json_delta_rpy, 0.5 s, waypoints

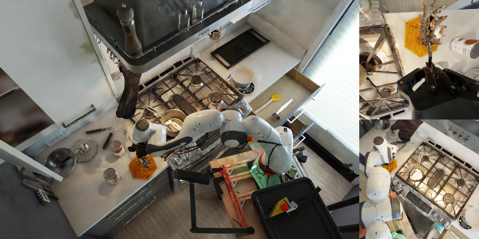R 275 761 144, 5 23 -97, -33 92 20, 10. Camera -321 627 1531, 47 -11 -88, -24 -97 0

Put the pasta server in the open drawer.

{"arm": {"position": {"x": 10.4, "y": -76.4, "z": 79.5}, "rotation": {"roll": -1.4, "pitch": 1.7, "yaw": 0.9}, "grip": 0.00}}
